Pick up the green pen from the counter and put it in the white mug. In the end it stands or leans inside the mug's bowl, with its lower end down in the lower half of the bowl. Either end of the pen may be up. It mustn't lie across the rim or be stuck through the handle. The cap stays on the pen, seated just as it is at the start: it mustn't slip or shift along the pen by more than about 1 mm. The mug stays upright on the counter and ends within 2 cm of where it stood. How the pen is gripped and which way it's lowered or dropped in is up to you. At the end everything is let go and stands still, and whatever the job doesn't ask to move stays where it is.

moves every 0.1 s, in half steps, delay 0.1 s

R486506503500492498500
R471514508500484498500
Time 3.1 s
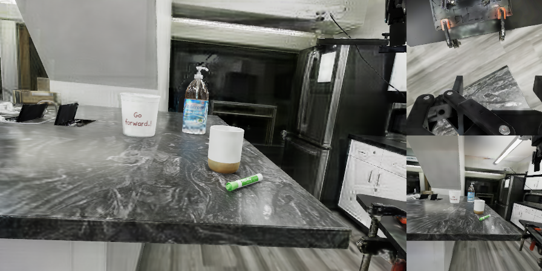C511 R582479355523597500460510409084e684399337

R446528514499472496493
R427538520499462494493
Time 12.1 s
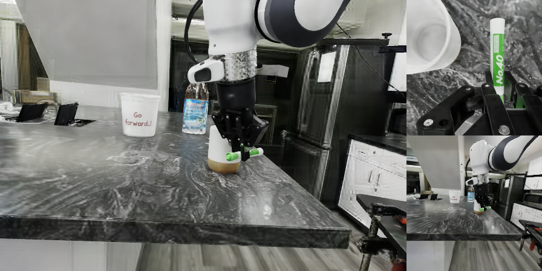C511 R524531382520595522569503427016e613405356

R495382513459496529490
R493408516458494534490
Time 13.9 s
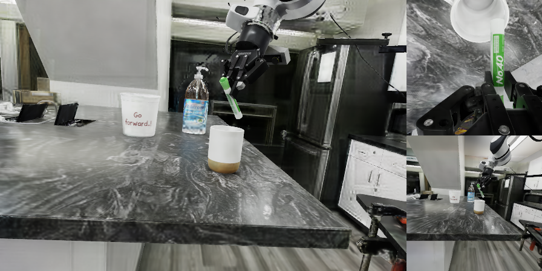C511 R515505398466587465571500429016e629399362

R470500513491496508490
R473498508493496508490
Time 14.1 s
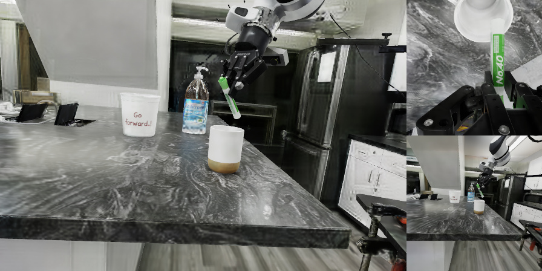C511 R515505399465587465571500429016e629399362

R475498505493496508490
R475498505493496506490
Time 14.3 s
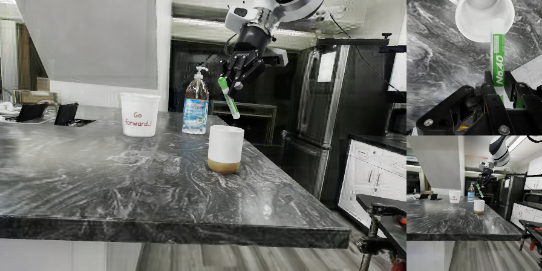C511 R515505399465587464571500430016e628399363

R477498505493496506490
R479500507495496505490
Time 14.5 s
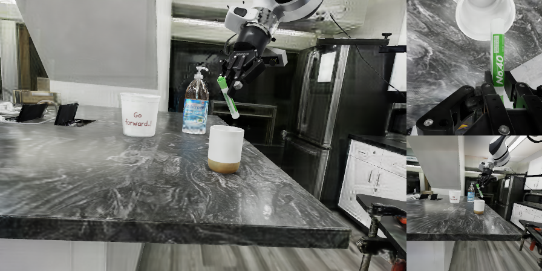C511 R514504399464586463572499430016e628399363

R485502505
R490502502
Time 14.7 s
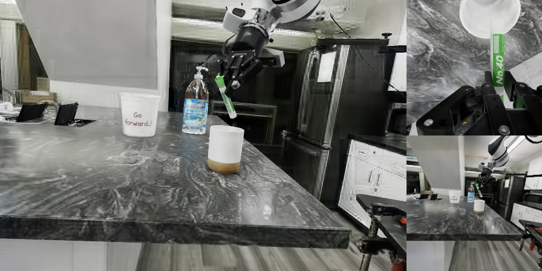C511 R512504400464585462572500431016e627400364

R496500499
R499498496
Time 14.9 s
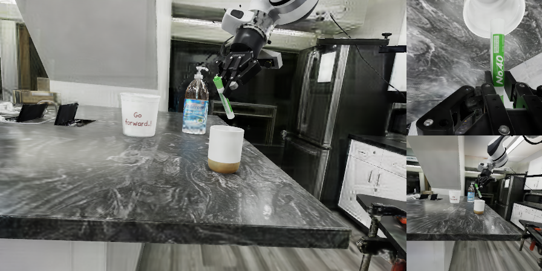C511 R511505400463585461572499431016e626400365

R501498496
R503498495
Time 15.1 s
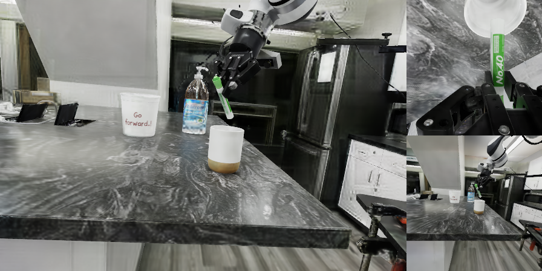C511 R511505400464585461573500431016e626401365

R503498497
R504498499
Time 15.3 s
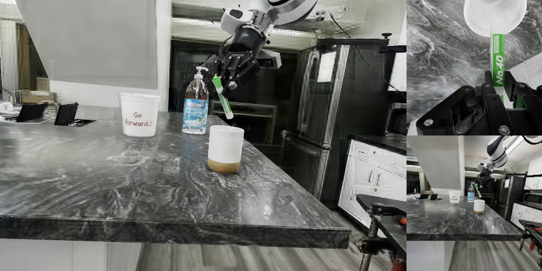C511 R511505400464585461573500431016e626401365

R504498499
R504498499
R504498499
R504498499
R504498499
R503498497
R503498497
R503500497
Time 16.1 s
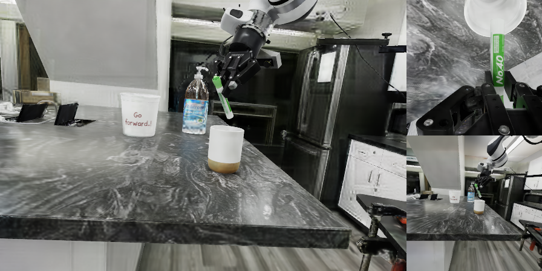C511 R511504400463585461573500431016e626400365

R503502497
R504502499
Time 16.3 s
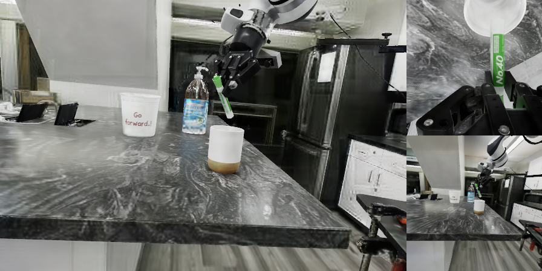C511 R511504400464585461573500431016e626400364

hold
hold
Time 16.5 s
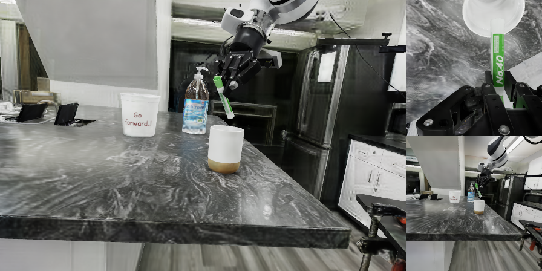C511 R512505399464585461573500431016e626400364

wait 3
R503520505495502505490
R506540511488502511490
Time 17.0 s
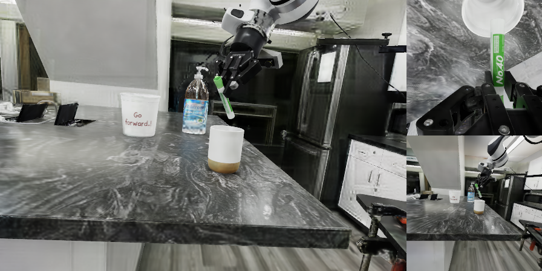C511 R512505399463584461572499431016e626400364

R512564518483500518490
R512578526482498520490
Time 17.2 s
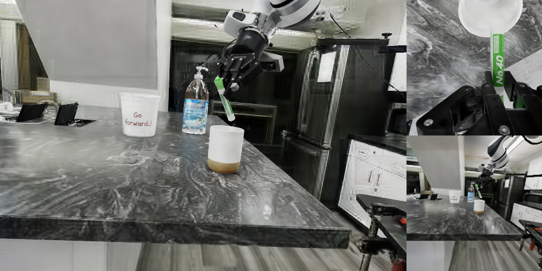C511 R513507399460581457571498430016e626401365

R510582528484498520490
R504570526487496517490
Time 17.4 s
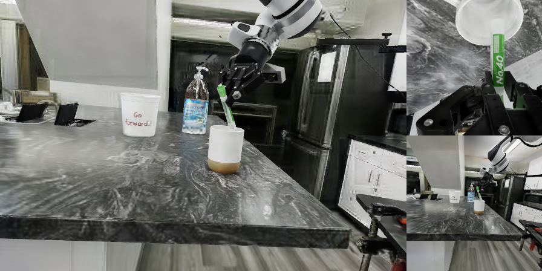C511 R515513401456577454571498430016e624402368

R500558518491496514490
R497544513492496512490
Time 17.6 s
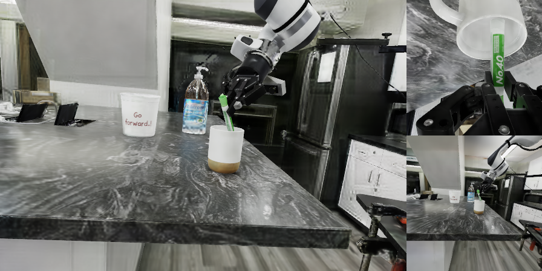C511 R516518402453574452571499429016e623403370

R496534509494496510490
R495528507493494508490
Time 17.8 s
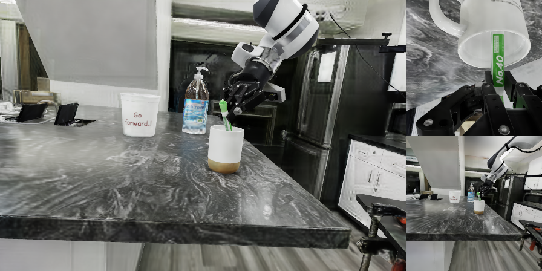C511 R516520403452573451571499429016e622404372

R495524507493494508490
R495520505493494508490
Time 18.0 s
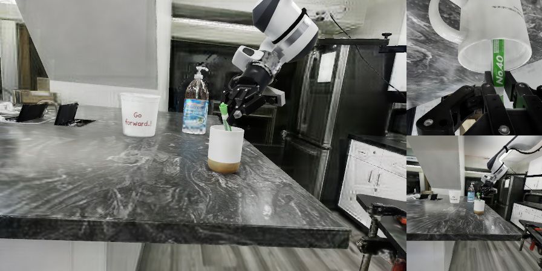C511 R516522403451572450571499429016e621405372

R493520506495496507490
R491522506497496505490
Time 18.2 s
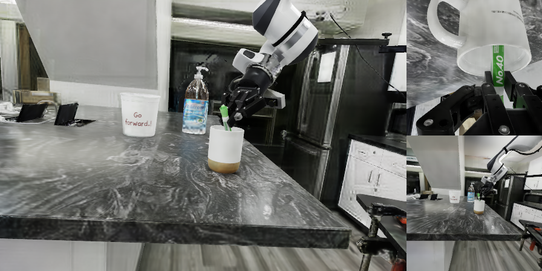C511 R516523403451571450571499429016e621405373

R491520504497496505490
R491516504497496505490
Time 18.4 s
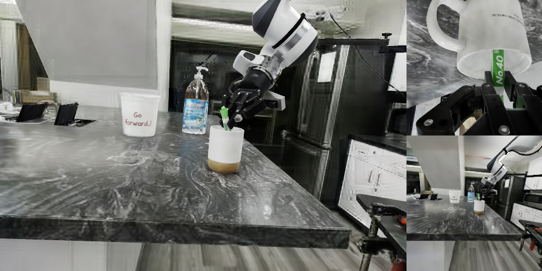C511 R517524403451571449571499429016e620406373

R489512506499496504490
R489510506499496504515
